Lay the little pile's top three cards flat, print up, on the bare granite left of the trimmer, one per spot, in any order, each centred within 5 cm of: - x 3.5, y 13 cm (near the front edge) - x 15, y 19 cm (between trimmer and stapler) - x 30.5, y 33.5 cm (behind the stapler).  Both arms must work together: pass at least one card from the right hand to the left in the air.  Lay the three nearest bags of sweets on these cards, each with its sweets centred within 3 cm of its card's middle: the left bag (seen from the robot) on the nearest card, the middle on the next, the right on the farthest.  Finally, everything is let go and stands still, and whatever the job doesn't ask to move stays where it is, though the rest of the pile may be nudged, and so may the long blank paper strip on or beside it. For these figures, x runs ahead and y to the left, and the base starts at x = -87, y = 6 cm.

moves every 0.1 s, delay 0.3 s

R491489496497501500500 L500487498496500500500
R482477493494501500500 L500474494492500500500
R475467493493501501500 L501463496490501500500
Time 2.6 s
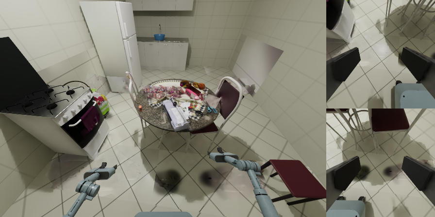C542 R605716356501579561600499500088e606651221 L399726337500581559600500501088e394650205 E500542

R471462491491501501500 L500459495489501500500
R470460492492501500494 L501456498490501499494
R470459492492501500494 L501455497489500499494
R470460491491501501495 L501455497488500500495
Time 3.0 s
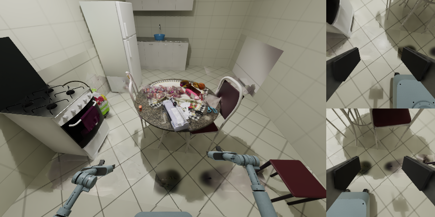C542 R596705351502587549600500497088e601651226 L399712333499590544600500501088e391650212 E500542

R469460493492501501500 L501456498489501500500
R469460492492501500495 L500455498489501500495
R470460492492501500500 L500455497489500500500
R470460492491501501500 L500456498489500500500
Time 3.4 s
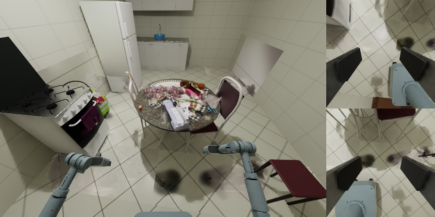C542 R583689346502594535600500495081e593649239 L399694330500597526600500500081e390650230 E500542

R470461492491501501500 L500459498489500500500
R475468493493501501495 L500464499491500500495e511489541
R480474496495500501495 L501472499493500499495e512490532
R489486499 L501486501497500499500
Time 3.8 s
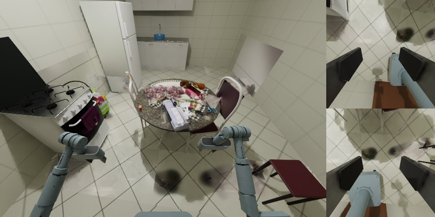C542 R571672341502598521600499492077e584645253 L398674328500600508600501499078e390647250 E500542

R497496502 L500497502
hold
L500502499
L500502499
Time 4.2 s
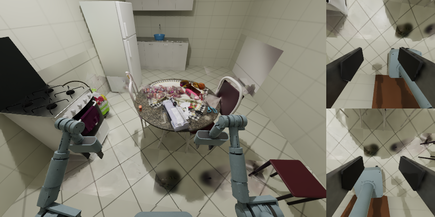C542 R566665340502599517600500492074e579641261 L399666329500600503600500498074e393643260 E500542

L500502498
hold
hold
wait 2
B505500500
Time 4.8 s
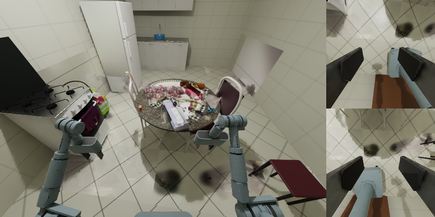C542 R566665340502599517600500492074e579641261 L399667328500600502600500498074e393643261 E500542

B510500500
B515500500
B518499500
B519499500
B519499499
B520499499
B520499499
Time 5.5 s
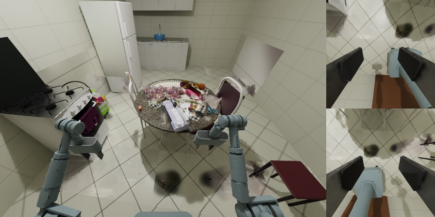C542 R562665341501599517600500493074e577642261 L396667327500600502600500500074e391644258 E500542

B520499500
B519499500
B519499500
B519499499
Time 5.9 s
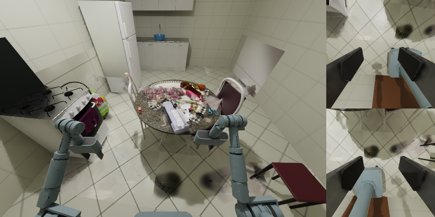C542 R562666341501599517600500493074e576642262 L395668328500600502600500499074e390644259 E500542

B519499499
B519499500
B519499500
B519499499
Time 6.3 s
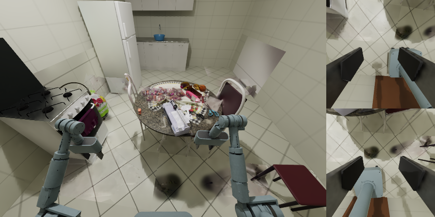C543 R563666337501599517600500493074e578643257 L396668323500600502600500500074e391645254 E500542

B519499499
B519499499
B519498499
B520498499
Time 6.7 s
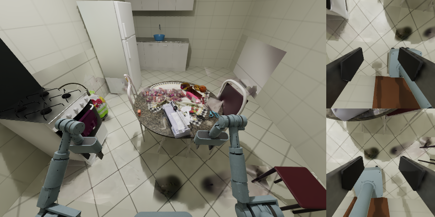C543 R563666342501599517600500493074e578643262 L397668327500600502600500500074e392645259 E500542

B520498499
B520499500
B519499500
B519499499
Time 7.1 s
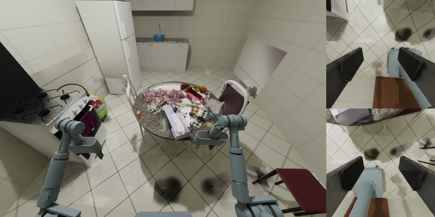C541 R564665342501599517600500493074e579641262 L397667328500600502600500500074e393644259 E500542

B519499499
B519499499
B519499499
B519499499
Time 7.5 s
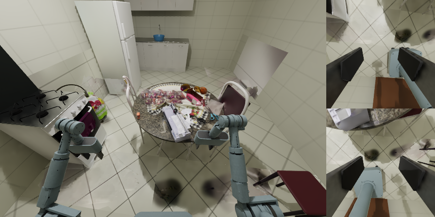C541 R564665345501599517600500492073e578641265 L397667332500600502600500499074e392643263 E500542

B519499499
B519499500
B519499500
B519499499
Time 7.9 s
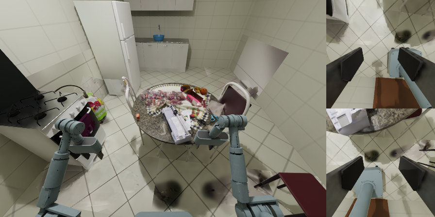C542 R564668341501599517600500494073e580645262 L398670325500600502600500501074e393647257 E500542

B520498499
B520498500
B520498499
B519499499
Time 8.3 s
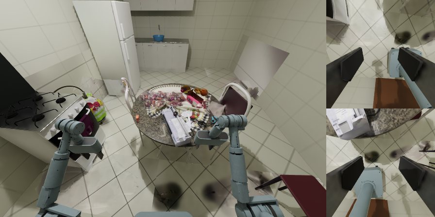C542 R563667342501599517600500494073e578644263 L396669327500600502600500500074e392646259 E500542

B519499499
B519499499
B519499500
B519499500
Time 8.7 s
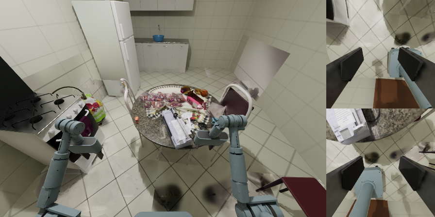C542 R565666344501599517600500493073e579642264 L398668330500600502600500499074e393644261 E500542

B519499499
B519499499
B519499499
B520499499
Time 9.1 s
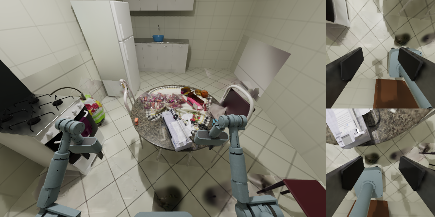C541 R563664342501599517600500492073e577641262 L396666330500600502600500499074e391643261 E500542

B520499500
B520498499
B519498499
B519498499
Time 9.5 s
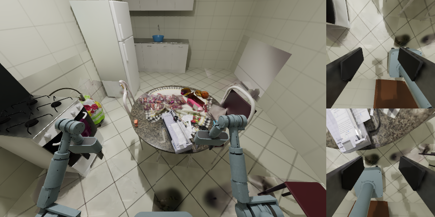C542 R564665341501599517600500493073e578642261 L397667326500600502600500500074e392644258 E500542

B519499499
B519499499
B519499500
B519499500
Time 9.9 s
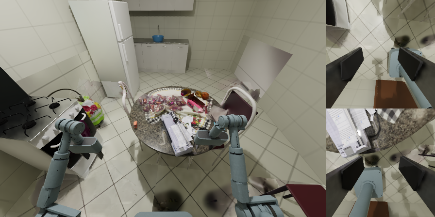C542 R569667341501599517600500494073e584644261 L403669326500600502600500500074e398646258 E500542

B519499499
B519499499
B520499499
B520499500
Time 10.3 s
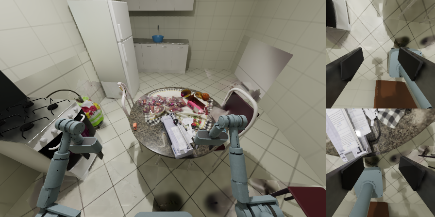C542 R564665341501599517600500493073e579642261 L397667327500600502600500499074e392644259 E500542

B520499500
B519499499
B519498499
B519498499
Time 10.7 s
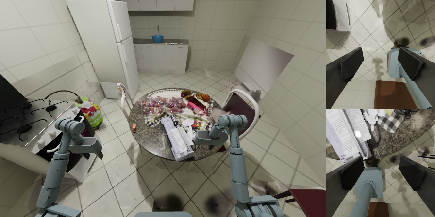C542 R561670342501599517600500493073e575647262 L394672327500600502600500500074e389649259 E500542

B519498499
B519499499
B519499500
B519499500
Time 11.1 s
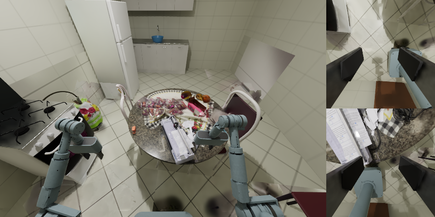C542 R564666340501599517600500494073e579642261 L397668325500600502600500500074e393645257 E500542

B519499499
B519499499
B520499499
B520499499
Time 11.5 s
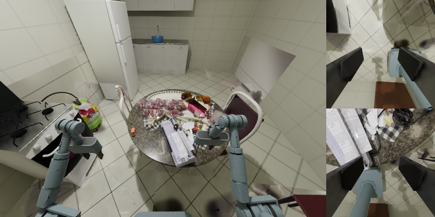C542 R563667341501599517600500493073e577644261 L396669327500600502600500499074e391646259 E500542

B520499499
B519499500
B519499500
B519499499
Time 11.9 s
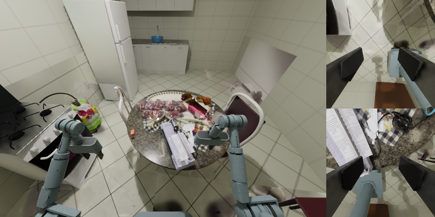C541 R565664344501599517600500494073e580640264 L398666328500600502600500500074e394642260 E500542

B519498499
B519498499
B519498499
B519499499
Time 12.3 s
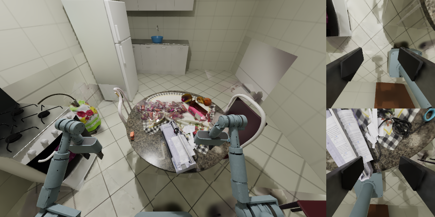C542 R565666343501599517600500494073e580643263 L398668327500600502600500500074e394645259 E500542

B519499500
B519499499
B520499499
B520499500
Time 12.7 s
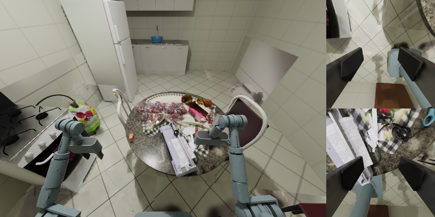C542 R565665343501599517600500495073e580642263 L398668326500600502600500501074e394644257 E500542

B520499499
B519499499
B519499499
B519499500
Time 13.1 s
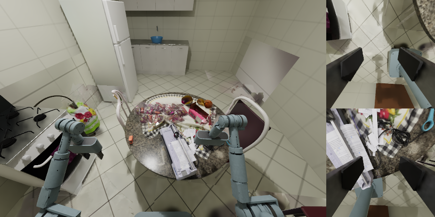C542 R562668344501599517600500494073e577645264 L396670329500600502600500500074e391647261 E500542

B519499500
B519498499
B519498499
B519498499
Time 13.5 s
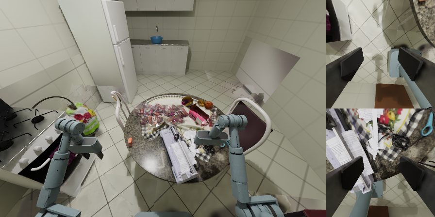C542 R564668341501599517600500494073e579645261 L397670326500600502600500500074e393647257 E500542

B519499499
B519499499
B519499499
B520499500
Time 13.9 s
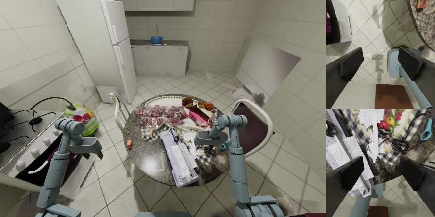C542 R564667342501599517600500494073e579644263 L397669327500600502600500500074e393646259 E500542

B520499500
B520499499
B519499499
B519499499
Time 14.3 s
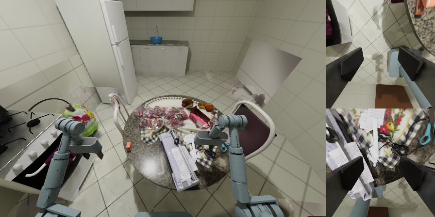C542 R565666342501599517600500493073e580643262 L398668328500600502600500500074e394645259 E500542

B519499499
B519499500
B519499500
B519498499
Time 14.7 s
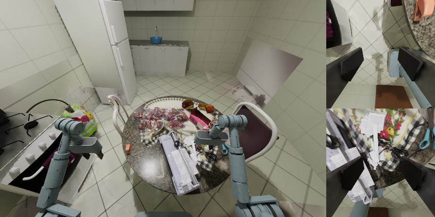C542 R566663344501599517600500493073e581640264 L400665330500600502600500500074e395642261 E500542

B519498499
B519498499
B520499499
B520499500
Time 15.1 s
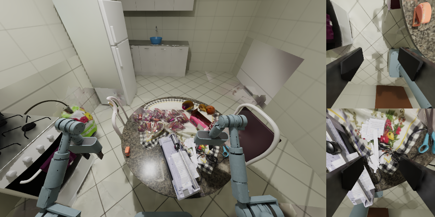C542 R563665341501599517600500493073e577641261 L396667327500600502600500499074e391644258 E500542

B520499500
B519499499
B519499499
B519499499
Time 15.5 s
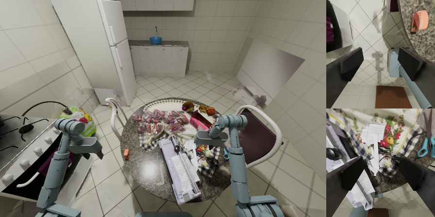C542 R566665341501599517600500493073e580641261 L399667327500600502600500499074e394644258 E500542

B519499499
B519499500
B519499499
B519499499
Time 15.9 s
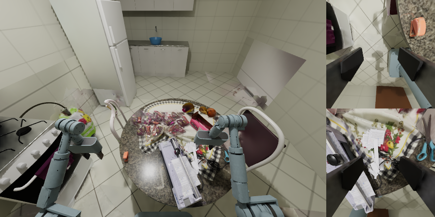C542 R567664343501599517600500495073e583641263 L401666326500600502600500501074e397643257 E500542

B519499500
B519498500
B520498499
B520498499
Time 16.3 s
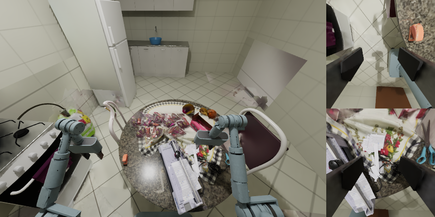C542 R562664340501599517600500494073e577641261 L395666326500600502600500500074e391643257 E500542

B520499499
B519499499
B519499499
B519499500
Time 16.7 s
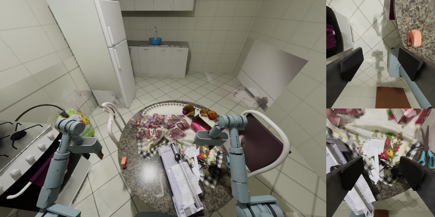C543 R565666339501599517600500494073e581643260 L399668323500600502600500501074e395645255 E500542

B519499500
B519499499
B519499499
B514499500
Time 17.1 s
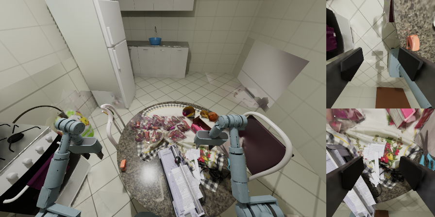C542 R563663342501599517600500494073e579640263 L397665327500600502600500500074e393642258 E500542

B509499500
B505499500
hold
hold
